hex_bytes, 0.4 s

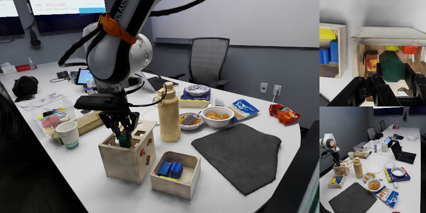R -151 338 517, 3 100 0, -94 2 34, 37. Camera 495, -4 42 91, 100 9 0

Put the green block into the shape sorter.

7EE7FB9CC7E8811804FE7
